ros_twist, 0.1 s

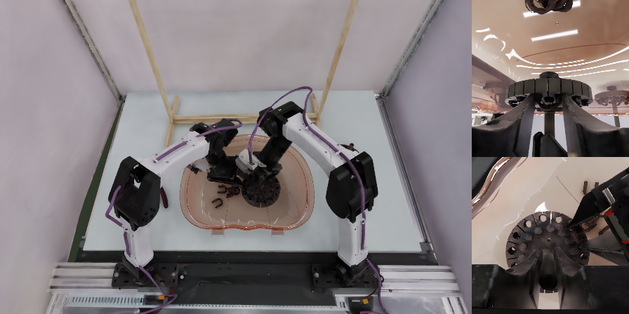R 247 -43 167, -47 51 -72, 75 66 -2, 15. L 271 6 120, -11 -31 -94, 96 -28 -2, 30. Camera -160 -7 976, 52 3 -85, 1 -100 -4

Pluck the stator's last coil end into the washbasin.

right_twist: {linear: {x: -0.005, y: 0.010, z: -0.016}, angular: {x: 0.01, y: -0.02, z: -0.01}}
right_gripper: {position: 0.000}
left_twist: {linear: {x: 0.000, y: 0.003, z: 0.047}, angular: {x: -0.01, y: -0.03, z: 0.02}}
left_gripper: {position: 0.000}
